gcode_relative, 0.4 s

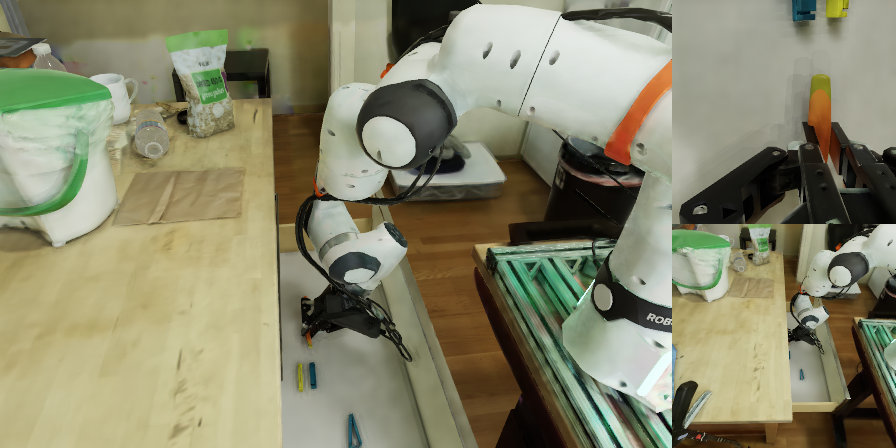R 426 -352 -401, 54 -2 -84, 84 -3 54, 15. Camera 422 370 459, -7 -80 -60, -100 9 0

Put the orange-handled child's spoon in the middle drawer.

G91 G1 X-3.8 Y0.2 Z12.7 A0.0 B-0.3 C-0.2 S28.5
